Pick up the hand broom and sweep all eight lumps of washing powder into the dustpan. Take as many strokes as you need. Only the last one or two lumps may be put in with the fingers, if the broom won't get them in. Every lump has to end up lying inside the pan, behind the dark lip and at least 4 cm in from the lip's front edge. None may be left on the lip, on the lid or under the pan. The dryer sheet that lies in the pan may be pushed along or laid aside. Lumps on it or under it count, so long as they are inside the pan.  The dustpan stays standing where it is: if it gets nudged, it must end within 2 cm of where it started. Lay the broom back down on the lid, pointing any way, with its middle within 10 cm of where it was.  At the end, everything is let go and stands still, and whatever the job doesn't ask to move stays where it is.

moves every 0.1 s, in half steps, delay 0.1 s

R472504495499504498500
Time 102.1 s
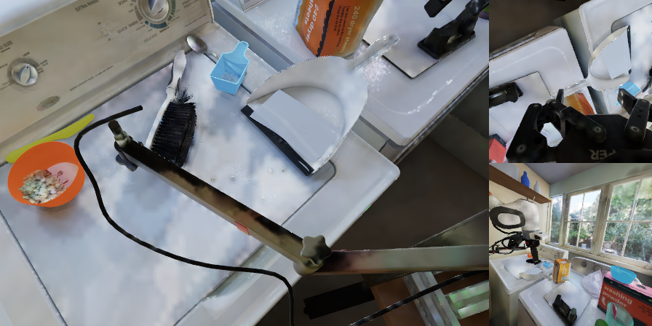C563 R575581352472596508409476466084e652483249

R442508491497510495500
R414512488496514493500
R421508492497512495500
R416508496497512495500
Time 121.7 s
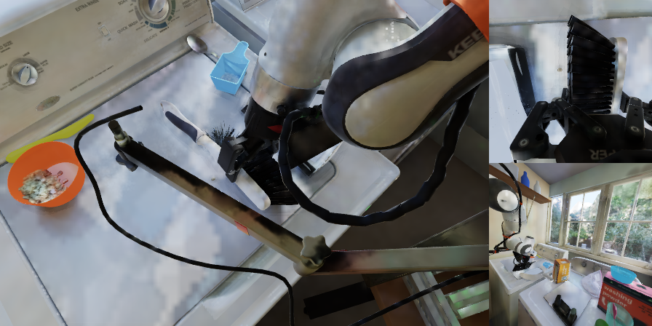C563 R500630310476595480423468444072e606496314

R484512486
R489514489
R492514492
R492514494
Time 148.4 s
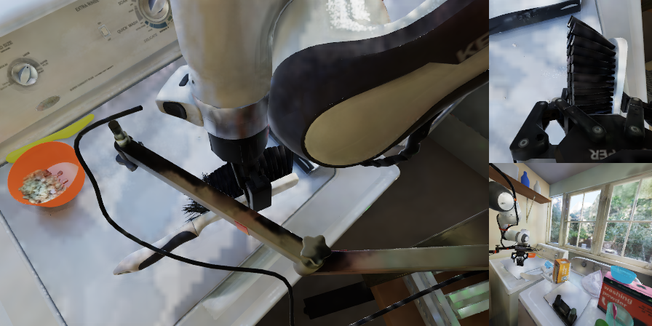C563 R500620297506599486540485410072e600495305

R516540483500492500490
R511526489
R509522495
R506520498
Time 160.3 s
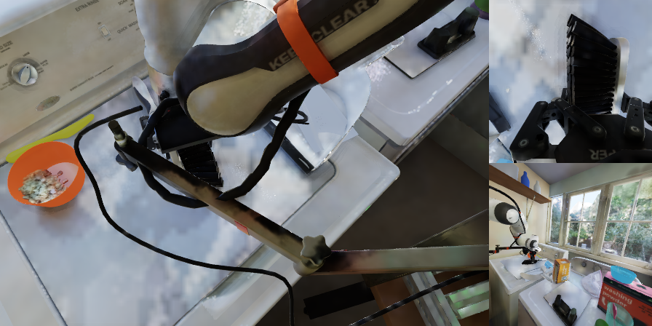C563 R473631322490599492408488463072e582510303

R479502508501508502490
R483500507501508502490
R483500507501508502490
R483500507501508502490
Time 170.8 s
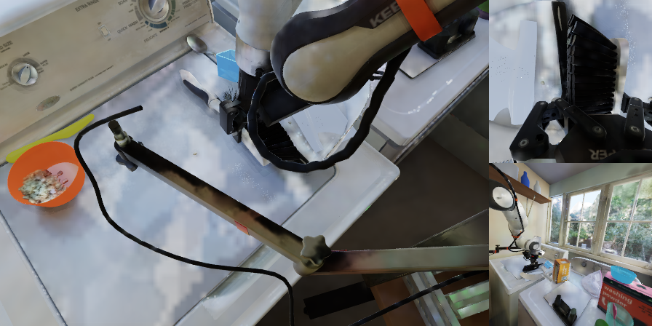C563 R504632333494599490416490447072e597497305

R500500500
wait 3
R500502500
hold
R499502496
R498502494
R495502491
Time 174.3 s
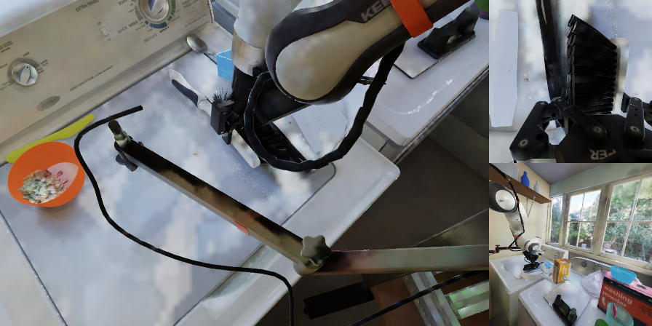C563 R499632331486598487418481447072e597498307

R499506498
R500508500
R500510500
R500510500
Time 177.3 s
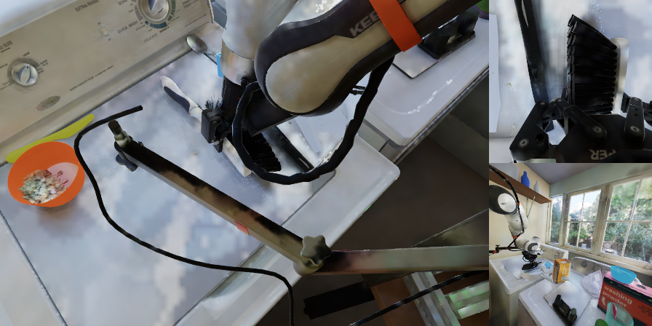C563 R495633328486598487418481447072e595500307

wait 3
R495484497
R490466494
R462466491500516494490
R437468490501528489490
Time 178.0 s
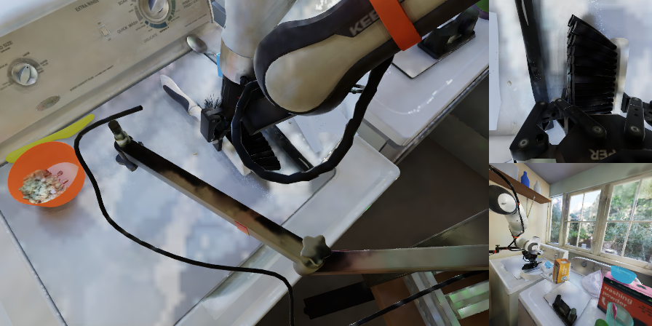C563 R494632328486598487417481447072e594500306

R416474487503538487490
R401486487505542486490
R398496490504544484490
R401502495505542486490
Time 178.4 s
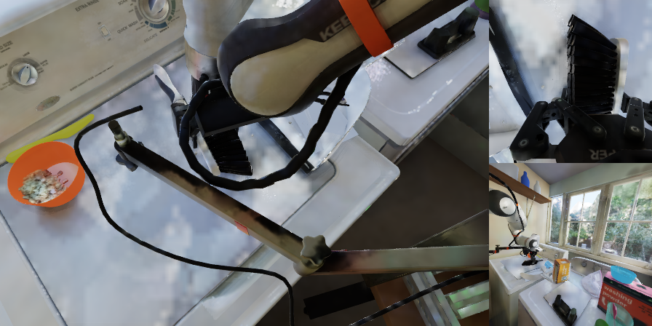C563 R484628326490599492408488464072e589503303

R422504502501532489490
R433504506502528491490
R442502507502526491490
R448500506502524491490
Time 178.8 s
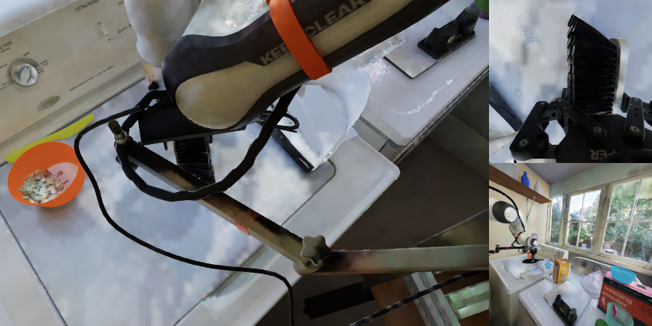C563 R473629325494600495402493480072e580510301

R453496502500520494490
R461496500500514494490
R471502501499510496490
R480508501499506496490
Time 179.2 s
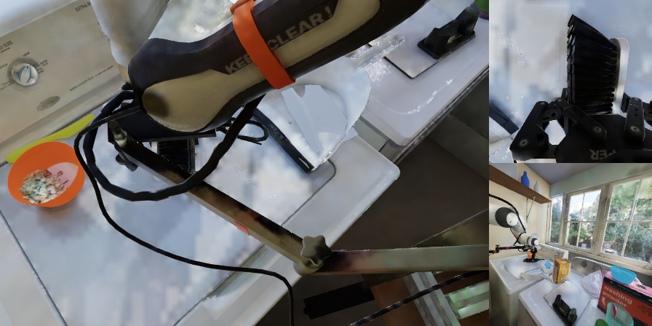C563 R467629325497600497401497490072e576515299

R486512502
R488514501
R489514499499504498490
R491508498
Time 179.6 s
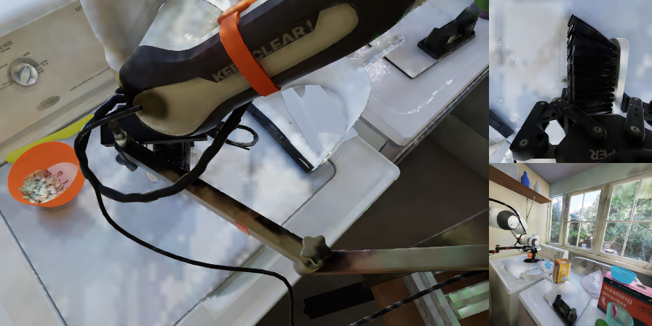C563 R465631325498600497400497492072e574519299

R493502498
R493496498
R496494499
R496492499
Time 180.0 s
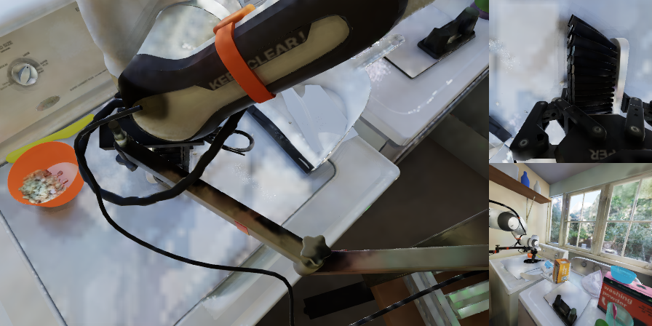C563 R464633325498600497400498494072e573520299

R498494499
R499496498
hold
hold
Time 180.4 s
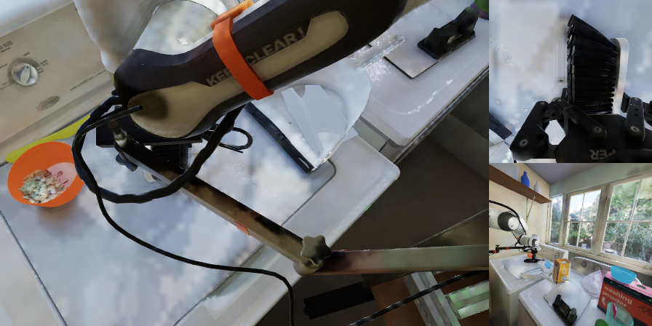C563 R464632325498600497400498494072e573520299

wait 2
R499504498
R499508498
R499510498
R499512498
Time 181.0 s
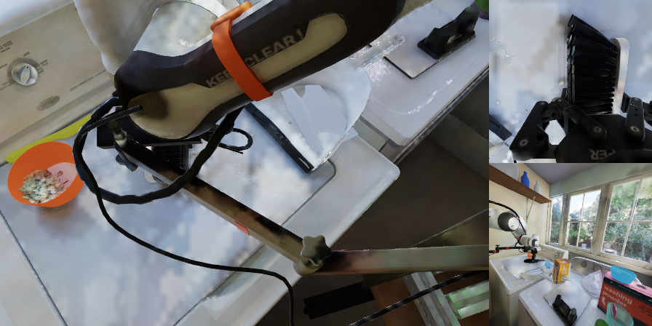C563 R464633325499600497400499494072e573520299

R498512499
R498514499
R500500500
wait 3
R500500500500500500514
R500500500500500500512
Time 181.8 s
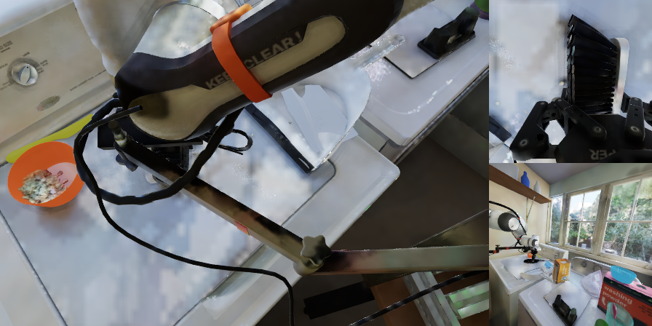C563 R464633325499600497400499494072e572521299

R500500500500500500512
R500500500500500500508
hold
hold
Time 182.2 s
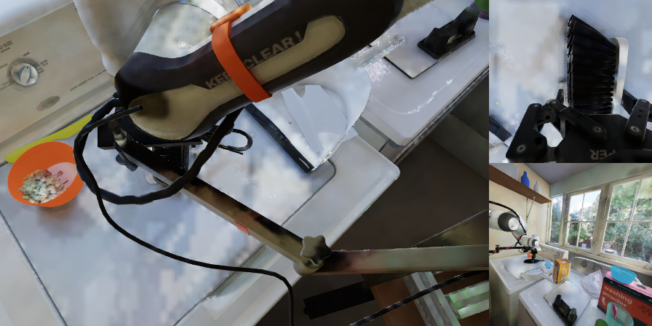C563 R464633325499600497400499494084e572521299

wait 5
R500496500501500498500
R500492500505500497500
R502490499505500497500
R502490499
R504492501503500497460
R505494503503502497460
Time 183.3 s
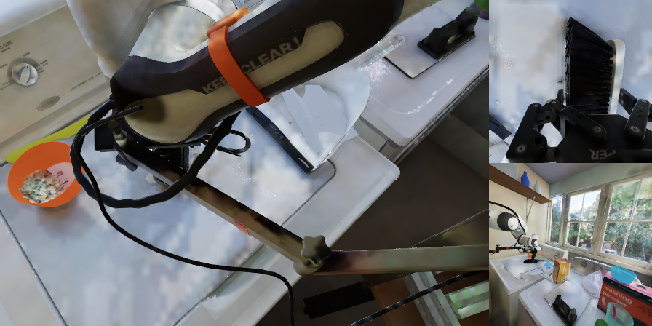C563 R464632325499600499400499493083e572521298

R507494504501502498460
R507496504501502498460
R507496504501502498460
R507496504501500498460
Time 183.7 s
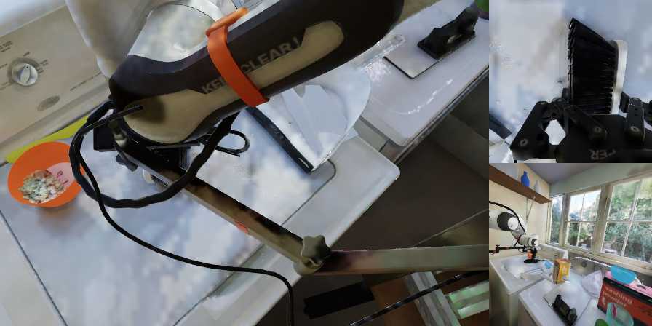C563 R464632325499600499400499493072e572521298

R505496503
R503496503
R503496503
R501496504
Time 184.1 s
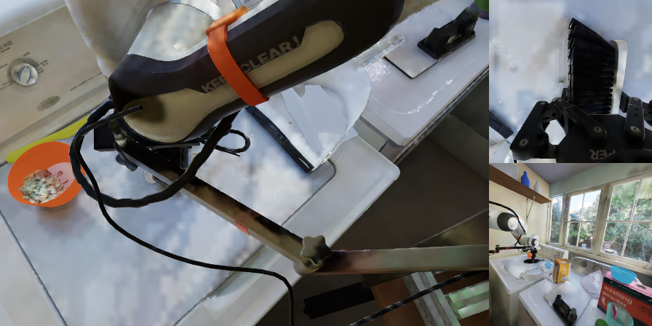C563 R464632325500600499400500494072e572521298

R501496502
hold
hold
hold
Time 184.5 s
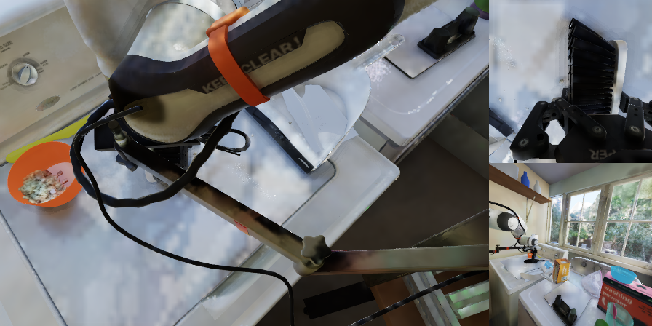C563 R464632325501600500400501493072e572521298

hold
hold
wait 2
R501496498498500507490
R503494495494498516490
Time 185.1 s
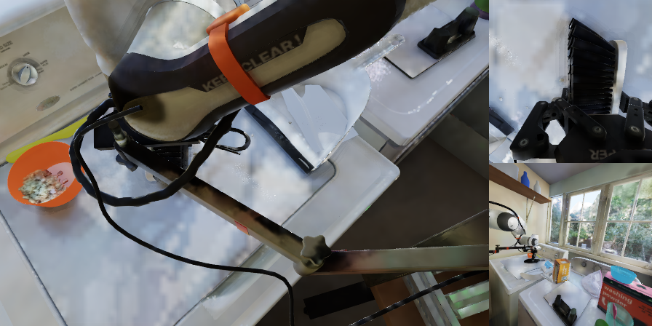C563 R464631326500600500400500493072e572520298

R503490495492496523490
R507488494489494528490
R511490493491494521490
R512494491493496514490
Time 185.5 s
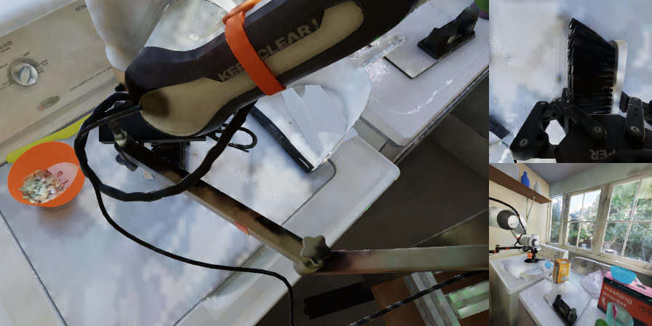C563 R463630326492600497401492493072e575517300

R510496489494496510490
R503500487496496507490
R499500490496498507490
R498502492496498507490
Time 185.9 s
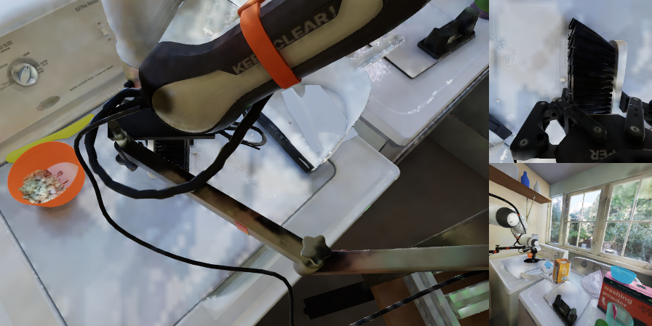C563 R465629326490599496401490493072e577515301

R501502496497498505490
hold
hold
hold
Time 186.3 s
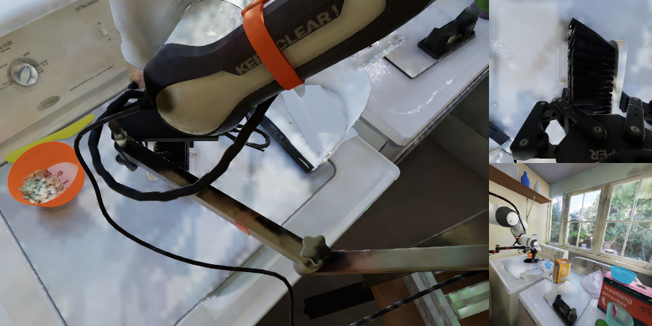C563 R465630325487599494401487492072e577514301

hold
R499504502
R499508502
R498512501
R498516501
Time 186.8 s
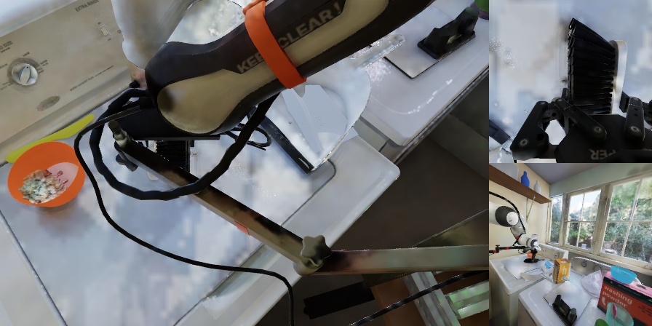C563 R465630325487599494401487492072e578514301

R496518501
R494520502
R494518502
R492516500
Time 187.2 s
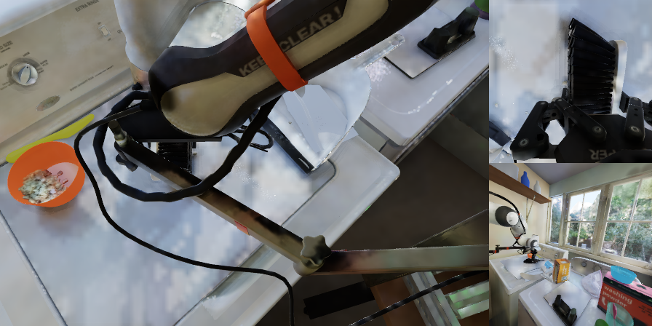C563 R466631325487599494401487492072e578514301

R490514501
R490512501
R490512501
R490512501
R490512501
R500500500
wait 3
R516500500500496500490
R531500498500492500490
R547504498500490500490
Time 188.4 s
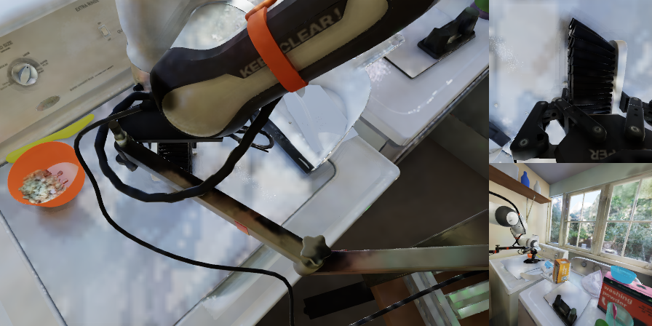C563 R466631325487599495401487491072e578513301

R562502498499488498490
R574500497499486498490
R581500495499486496490
R583498492499480496490
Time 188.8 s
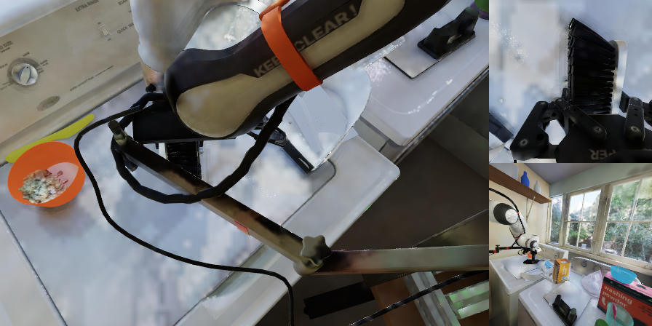C563 R470631325486599495402486485072e580511301

R582500488499474496490
R577502487498466499490
R575500488499460498490
R574500489499454498490
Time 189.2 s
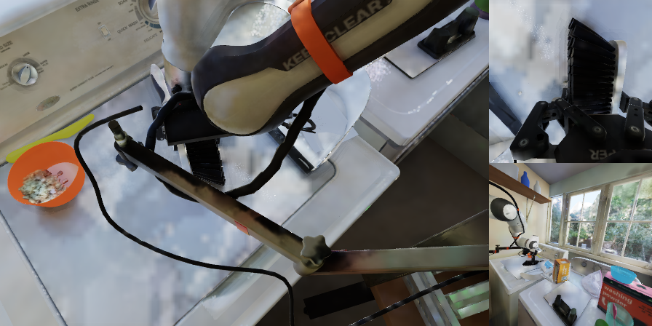C563 R477631326487599494405486471072e584507302

R574496490499452498490
R569496496499462498490
R567490503499474498490
R560488509499484498490
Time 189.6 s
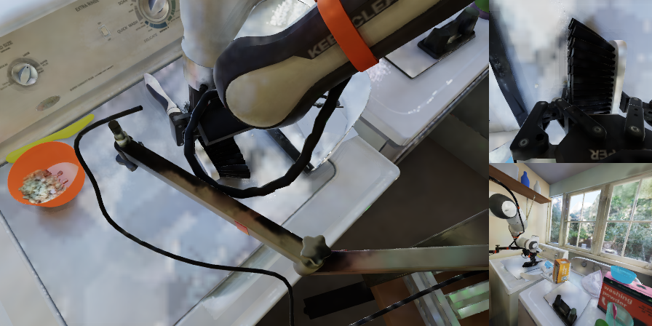C563 R484632326489599491413486452072e588504304

R552492509499492498490
R543490507
R533490501
R531488500
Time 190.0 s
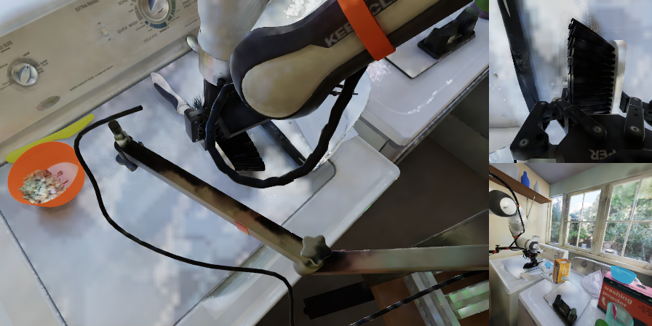C563 R490632329490599491415486449072e590502305

R529486500
R530490502
R530490504
R527492501
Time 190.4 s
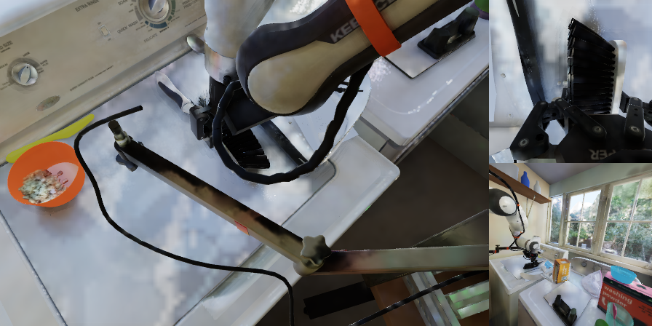C563 R492632330490599491415487448072e591501305

R524492498
R519490495
R519488493
R516488491
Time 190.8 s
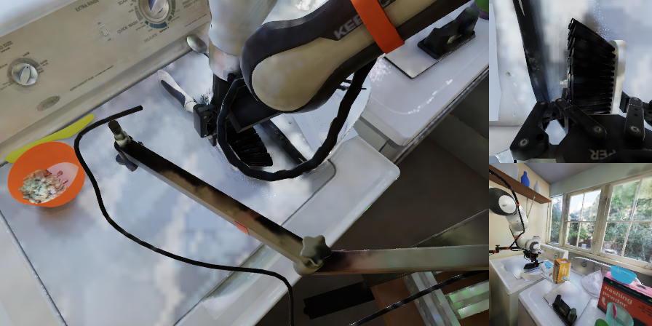C563 R493632331490599491415486448072e592501305

R500500500
hold
hold
hold
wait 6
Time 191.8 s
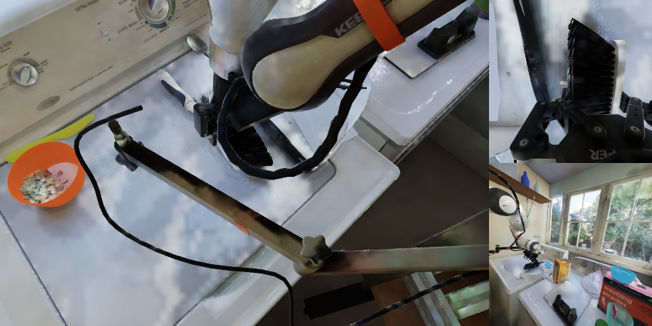C563 R493632331489599490415486449072e592501306

hold
hold
R484494486
R469488471
R456488460
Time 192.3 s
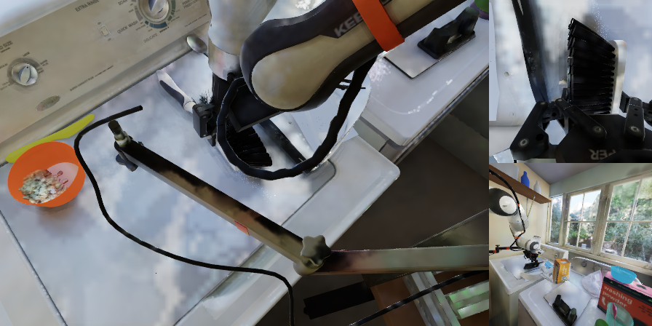C563 R492632330489599490416485448072e592502306

R453488457503502497490
R456490460503502497490
R470492475503504497490
R477494483503504495490
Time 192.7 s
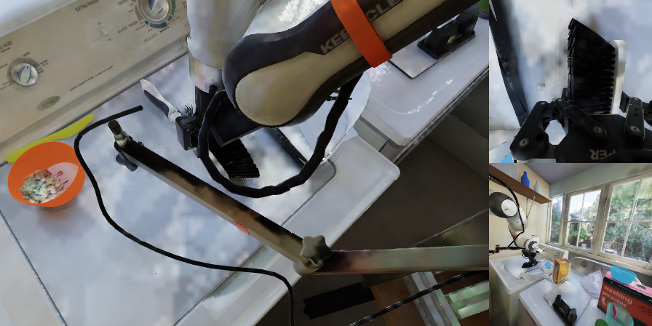C563 R485631323489599489417485446072e589503304

R482494488503504495490
R483494490503506497490
R482492488503506497490
R484492488505506497490
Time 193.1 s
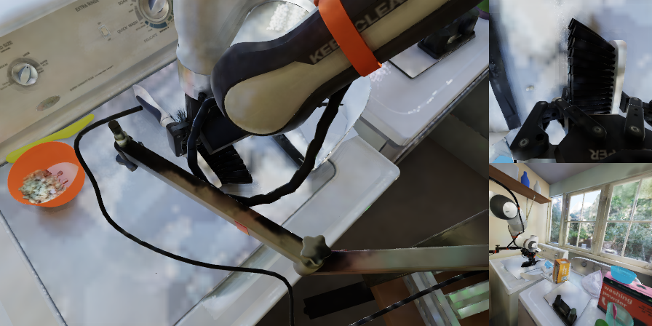C563 R482631321489599489417485446072e587504304

R484492488505504497490
R485492490505504497490
R488492493503504497490
R493492498503506495490
